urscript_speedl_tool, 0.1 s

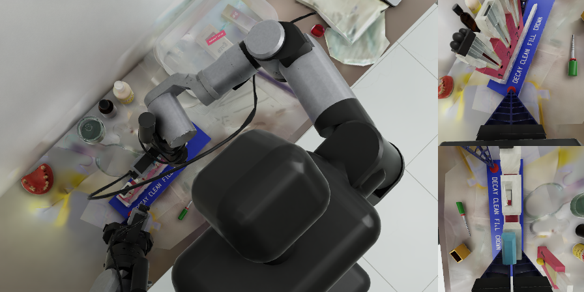R -142 1383 241, -17 97 -20, -74 1 67, 6. L -225 1411 89, -3 74 67, 91 30 -29, 0. Camera 1439, 0 98 19, 100 0 0

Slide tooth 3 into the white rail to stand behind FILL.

speedl(in_tool([-0.031, -0.082, -0.020, 0.01, -0.16, 0.63]), a=5) # right
rq_move(143) # right
speedl(in_tool([0.000, 0.000, 0.000, 0.00, 0.00, 0.00]), a=5) # left
rq_move(255) # left
